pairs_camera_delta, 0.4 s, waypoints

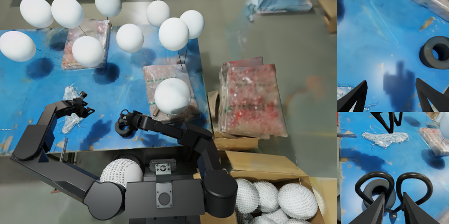R -243 36 1057, -77 -14 62, 28 -95 13, 26. L -473 -26 1118, 40 -4 92, 75 59 -30, 67. Camera 1209, -1 -44 -90

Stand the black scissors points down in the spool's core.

R: position x=-40 y=-20 z=+3 rotation rx=-7.1 ry=-4.9 rz=+11.9 grip=-26 | L: position x=+0 y=+0 z=+0 rotation rx=+0.1 ry=+0.1 rz=+0.0 grip=+1
